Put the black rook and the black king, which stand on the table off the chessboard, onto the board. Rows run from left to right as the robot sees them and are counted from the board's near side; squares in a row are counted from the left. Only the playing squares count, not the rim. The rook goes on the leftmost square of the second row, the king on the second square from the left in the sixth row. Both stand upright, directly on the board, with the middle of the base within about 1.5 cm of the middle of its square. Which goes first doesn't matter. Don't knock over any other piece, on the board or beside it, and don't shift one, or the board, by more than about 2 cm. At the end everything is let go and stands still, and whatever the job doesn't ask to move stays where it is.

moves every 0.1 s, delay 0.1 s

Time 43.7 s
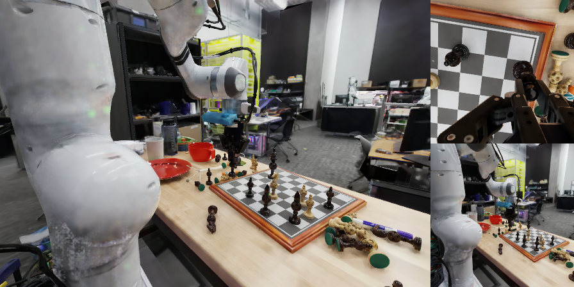C514 R516561426499600499435500576016e462447331

R510502506
R510500506
R510500506
R510499506
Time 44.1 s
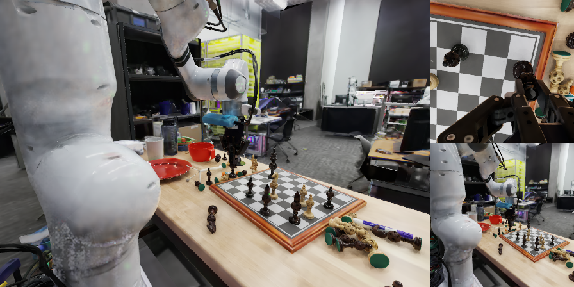C514 R516562426499600499435500576016e463447332

R509500506
R506500506
R504500505
R502500503
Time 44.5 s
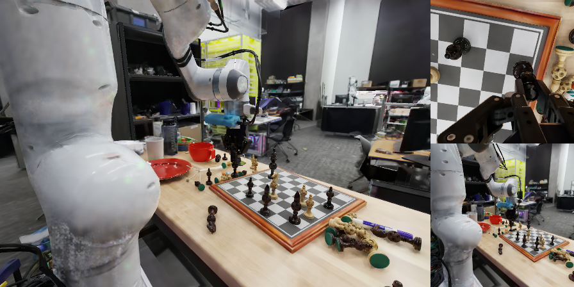C514 R518562427500600499434500575016e463448332

hold
hold
hold
R499499499
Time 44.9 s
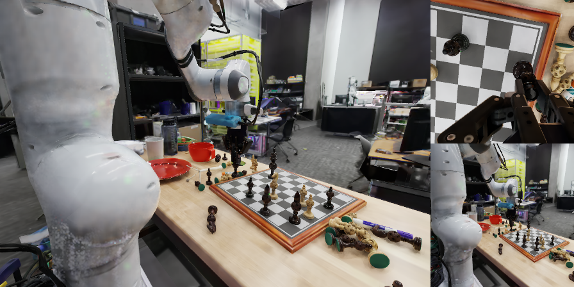C514 R519562428500600499433500575016e464448333

R499499499
R499499499
R499499499
R499499499
R499499499
R499499499
R499506498
R500511497
R500516497
R500518497
R501519499
R501518499
R501516499
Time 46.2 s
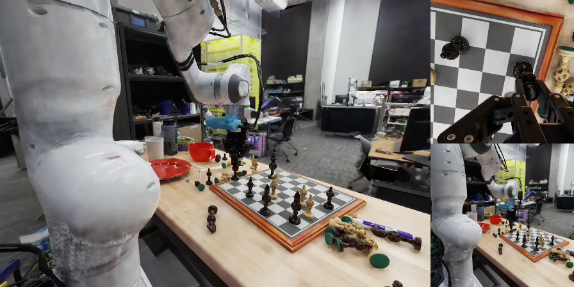C514 R518565428499600499433501574016e465448334

R501515499
R501514499
R501511499
R501509499
